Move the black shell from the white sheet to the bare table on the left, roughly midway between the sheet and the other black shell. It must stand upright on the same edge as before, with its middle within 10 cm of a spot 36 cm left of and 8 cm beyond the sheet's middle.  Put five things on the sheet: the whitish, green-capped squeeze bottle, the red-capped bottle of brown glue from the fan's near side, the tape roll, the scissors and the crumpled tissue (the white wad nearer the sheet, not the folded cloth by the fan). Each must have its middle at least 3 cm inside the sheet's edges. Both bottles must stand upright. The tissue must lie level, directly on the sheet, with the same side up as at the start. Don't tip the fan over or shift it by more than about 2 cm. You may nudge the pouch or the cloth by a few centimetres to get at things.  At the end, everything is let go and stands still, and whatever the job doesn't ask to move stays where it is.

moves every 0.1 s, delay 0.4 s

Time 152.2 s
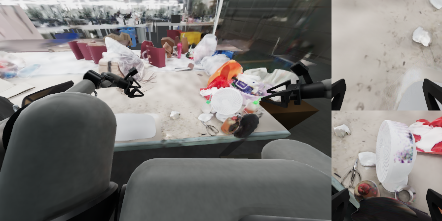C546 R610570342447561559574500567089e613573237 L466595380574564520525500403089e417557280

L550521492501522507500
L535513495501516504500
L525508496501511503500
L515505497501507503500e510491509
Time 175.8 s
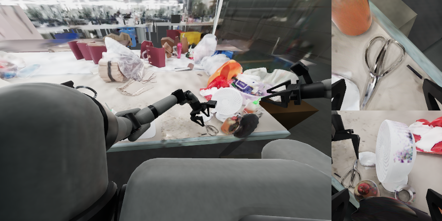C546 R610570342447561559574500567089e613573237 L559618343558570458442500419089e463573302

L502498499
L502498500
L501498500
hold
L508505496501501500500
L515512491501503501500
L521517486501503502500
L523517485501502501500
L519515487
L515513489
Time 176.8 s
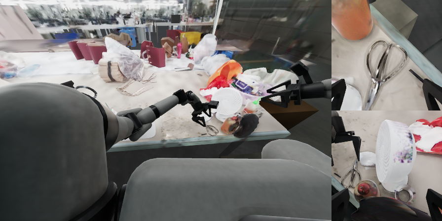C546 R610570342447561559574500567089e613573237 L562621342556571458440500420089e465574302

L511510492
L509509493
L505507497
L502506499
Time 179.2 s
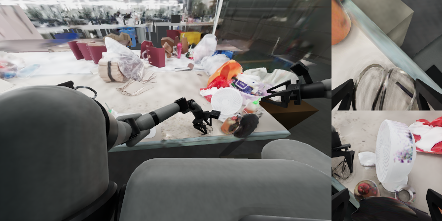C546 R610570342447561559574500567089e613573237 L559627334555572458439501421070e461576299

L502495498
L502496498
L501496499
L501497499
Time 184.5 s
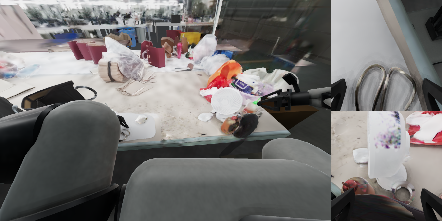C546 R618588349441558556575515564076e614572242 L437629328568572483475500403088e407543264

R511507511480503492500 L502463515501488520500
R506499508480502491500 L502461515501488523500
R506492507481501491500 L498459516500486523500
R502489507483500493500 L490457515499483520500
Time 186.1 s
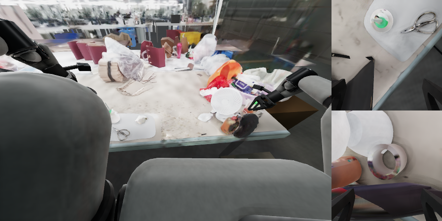C546 R626607357454588507583541538076e611543278 L395568345513598513570500429088e410509253

R500496502 L491493501500495500500
R500496502 L495496501
L499498501
hold
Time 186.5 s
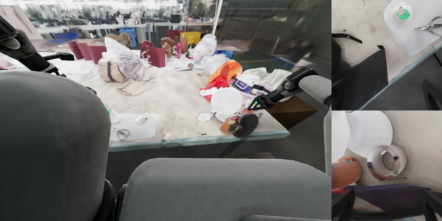C546 R625608356453588507583541538076e611541278 L386562346510598516580502440088e410510255

hold
hold
hold
hold
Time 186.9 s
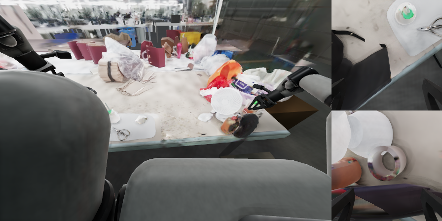C546 R625607357453588508583540538076e611541278 L385561346510598517581502442088e410510255

hold
hold
R493510503499499500500
R487521506498498499500
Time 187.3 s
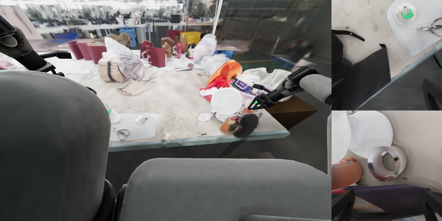C546 R626607357454588508583540538076e610541279 L385561346510598516582502442088e410510256

R479532507498496499500
R477536506498496500500
R484533500
R490527497
R493519497
R493515497
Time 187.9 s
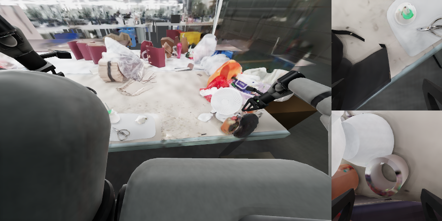C546 R619617360454589505582540541076e608545282 L385561346510598516582502442088e410510256

R494510497e499500501
R495508497e499499501
R498506496
R499505496
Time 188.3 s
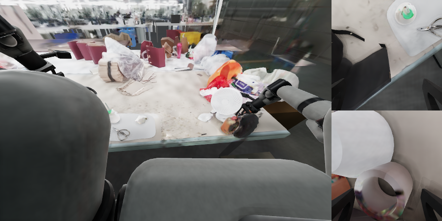C546 R617624360455589505582540540076e607549283 L385561346510598516582502442088e410510256

R499504497
R499504497
R499504497
R499503497
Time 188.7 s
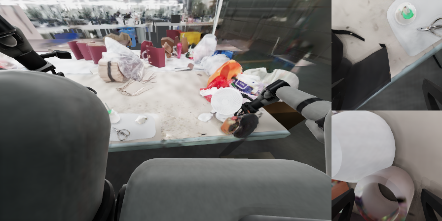C546 R616625360454589505582540541076e607549283 L385561346510598516582502442088e410510256

R499502497
R499501497
R499501498
hold
hold
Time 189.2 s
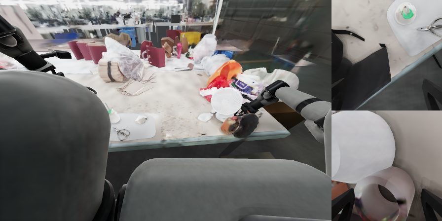C546 R616626360454589505582540541076e607550283 L385561346510598516582502442088e410510256

hold
R500499499500500500460
R500499499500500500460
R502500500500501499460
R502500500500501499460
R502500500500501499460
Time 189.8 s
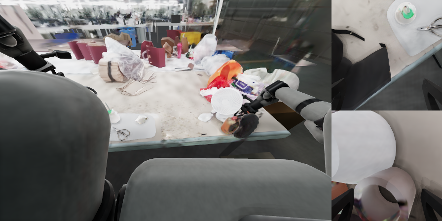C546 R615626360453588504581541541068e607550283 L385561346510598516582502442088e410510256

R507490502
R512480505
R517467509501500498490
R517456514504500498490
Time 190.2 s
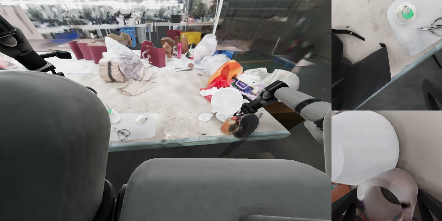C546 R615626360453588504581541541068e606549283 L385561346510598516582502442088e410510256

R513444519507500497490
R515439519508500496490
R516436518509500495490
R516437517508500495490
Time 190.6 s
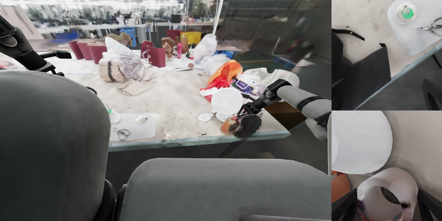C546 R620621359455589502582540540068e606546284 L385561346510598516582502442088e410510256

R514442515507500496490e497469501
R512447514507500497490e495470502
R507458513506499498490
R502467511505499499490
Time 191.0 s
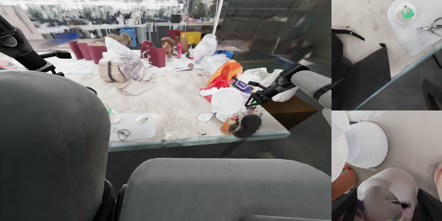C546 R626602365461592510584531543068e607537283 L385561346510598516582502442088e410510256

R499480508504499500490
R497486506503499501490
R498487505
R498487505
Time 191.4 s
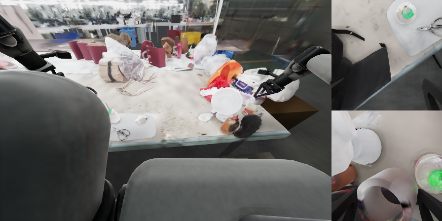C546 R631589367466593514586525544068e606531284 L385561346510598516582502442088e410510256

R498488505
R498488505
R498490504
R499492503
R499495502
R499497501
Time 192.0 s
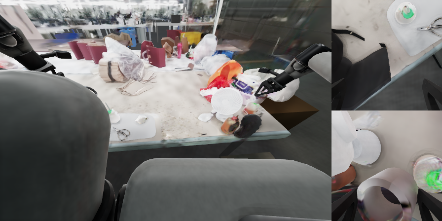C546 R630588367465593514586525544068e606530284 L385561346510598516582502442088e410510256

R499498501
R500498500
hold
hold
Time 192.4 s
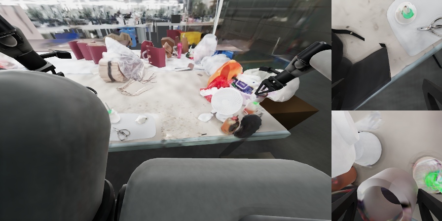C546 R630587368465592515586525545068e606529284 L385561346510598516582502442088e410510256

R495494492499501501490
R490488483498501502490
R487478467497503502490
R486470455496506503490
R483465448495506503490
R482464446495506503490
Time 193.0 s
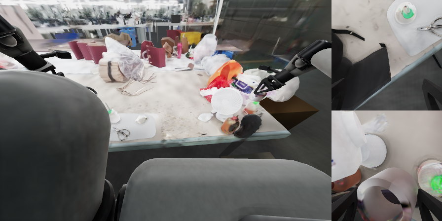C546 R625584366461591514584529546068e608526279 L385561346510598516582502442088e410510256

R468472451495503503490
R459481457496501502490
R447495467497497502490
R443504475497495501490
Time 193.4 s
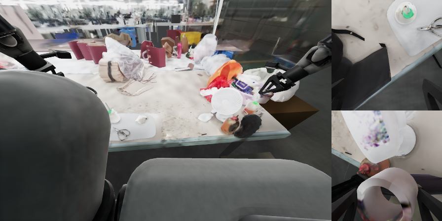C546 R614572347454588511583538540068e613516264 L385561346510598516582502442088e410510256

R445510483497494500490
R447512488498494500490
R446515493499493500490
R446517494499492499490
